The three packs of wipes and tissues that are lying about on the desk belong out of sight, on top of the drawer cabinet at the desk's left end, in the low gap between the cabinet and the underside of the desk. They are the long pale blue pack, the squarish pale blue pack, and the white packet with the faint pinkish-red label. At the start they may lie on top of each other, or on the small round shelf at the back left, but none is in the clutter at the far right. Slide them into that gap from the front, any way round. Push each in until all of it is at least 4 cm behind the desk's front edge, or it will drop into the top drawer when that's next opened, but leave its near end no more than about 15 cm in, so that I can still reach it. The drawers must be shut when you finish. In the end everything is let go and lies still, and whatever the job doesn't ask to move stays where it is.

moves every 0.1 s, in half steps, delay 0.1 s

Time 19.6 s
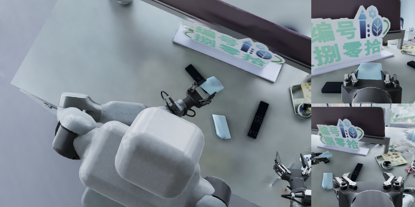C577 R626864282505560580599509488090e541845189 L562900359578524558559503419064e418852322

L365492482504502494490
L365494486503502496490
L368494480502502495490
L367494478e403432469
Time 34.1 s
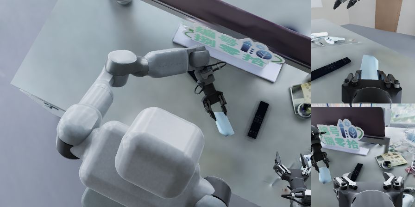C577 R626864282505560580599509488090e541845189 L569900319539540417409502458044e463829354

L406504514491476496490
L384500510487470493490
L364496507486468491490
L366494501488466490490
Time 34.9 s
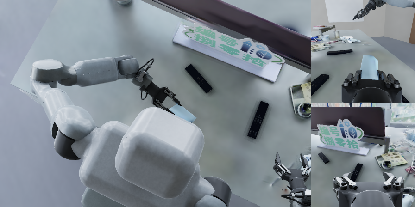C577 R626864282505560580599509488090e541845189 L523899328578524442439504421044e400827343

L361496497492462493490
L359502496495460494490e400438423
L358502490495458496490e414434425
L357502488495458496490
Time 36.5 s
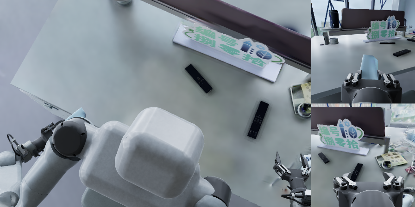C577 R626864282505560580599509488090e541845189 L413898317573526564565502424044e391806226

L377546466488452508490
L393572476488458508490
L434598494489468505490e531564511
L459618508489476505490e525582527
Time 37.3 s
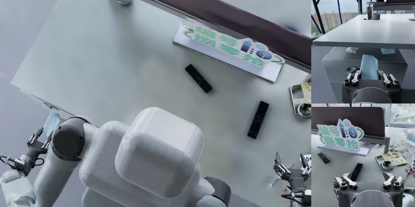C577 R626864282505560580599509488090e541845189 L387929321535539585592502461044e402824229

L558526617512502494490
L554518614515502494490
L546514602515500494490
L541510593514500493490
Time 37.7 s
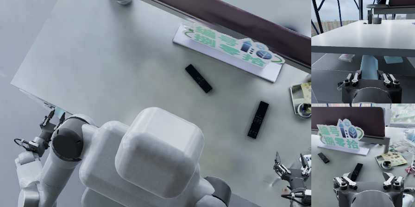C577 R626864282505560580599509488090e541845189 L397934344536529589592502462044e405837239

L531508578509502495490
L527506569506502499490
L523506553504500500490
L522506543
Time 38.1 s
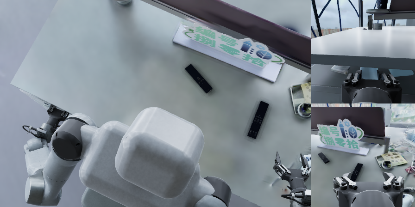C577 R626864282505560580599509488090e541845189 L403934360537522590592503462044e407844249

L515506528
L509502522502502499490
L505502511
L503504501
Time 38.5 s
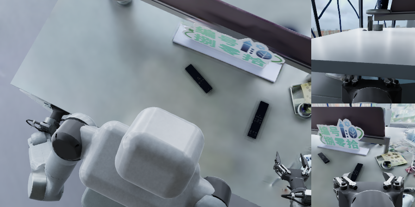C577 R626864282505560580599509488090e541845189 L406935366537520591592503462043e408847252

L502504495
L503502496
hold
hold
hold
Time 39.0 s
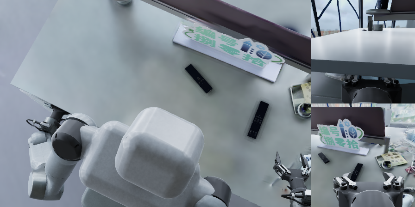C577 R626864282505560580599509488090e541845189 L406935366537520591592502462043e408847253

L499500498498500501526
L498500496498500501526
L494500480500500500522
L488502463498500501507
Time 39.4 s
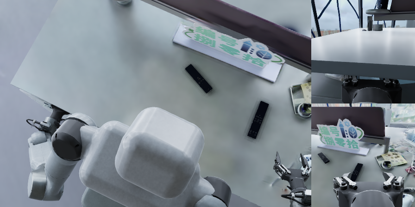C577 R626864282505560580599509488090e541845189 L406935366537520591592503461064e407846252

L472504429
L460500404494498501500
L455502390487496505500
L455496390483498506500
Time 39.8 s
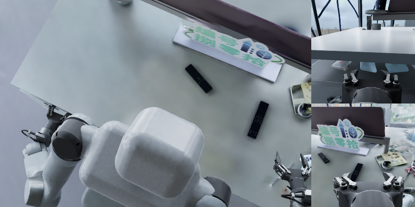C577 R626864282505560580599509488090e541845189 L401935351537523590592502461068e406842245

L465490410483500506500
L468490424483498506500
L479492446488500506500
L483494457489500505500
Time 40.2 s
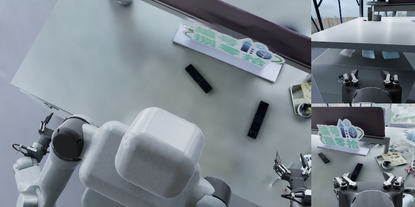C577 R626864282505560580599509488090e541845189 L394934333535535587592501462068e404832234

L490494480495500503500
L496496493e491488496
hold
hold
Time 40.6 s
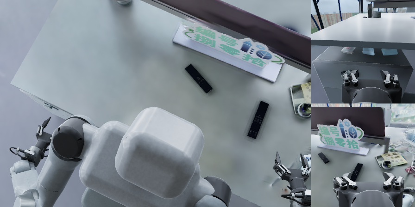C577 R626864282505560580599509488090e541845189 L393933330535538585592502462068e403829232

hold
hold
hold
hold
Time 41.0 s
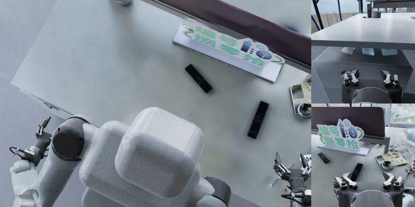C577 R626864282505560580599509488090e541845189 L393933330535538585592502461068e403828232

hold
hold
hold
hold
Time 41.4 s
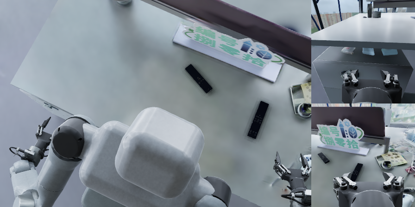C577 R626864282505560580599509488090e541845189 L393933330535539585592502461068e403828232

hold
hold
hold
hold
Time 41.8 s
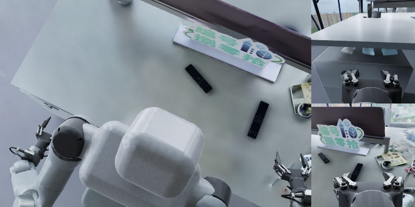C577 R626864282505560580599509488090e541845189 L393933329535539585592502461068e403828232

done
